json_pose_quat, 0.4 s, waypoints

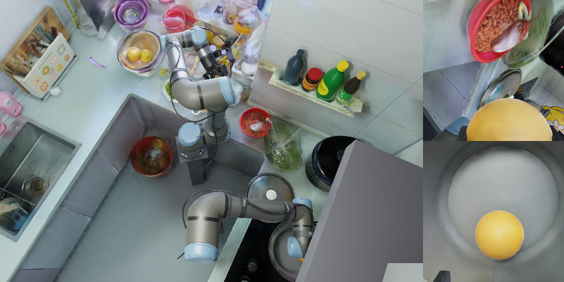R 434 -469 238, 0 -1 -100, 48 88 0, 88. L 217 431 257, 34 -78 -53, 74 -12 66, 61. Camera -15 -418 1824, 7 33 -94, 98 -20 0
{"right": {"position": [0.434, -0.469, 0.238], "rotation": [0.003, 0.249, 0.968, -0.002], "gripper": 0.088}, "left": {"position": [0.217, 0.431, 0.257], "rotation": [0.483, 0.747, 0.453, -0.063], "gripper": 0.061}}

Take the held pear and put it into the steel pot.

{"left": {"position": [0.280, 0.289, 0.294], "rotation": [0.607, 0.669, 0.417, -0.100], "gripper": 0.021}}
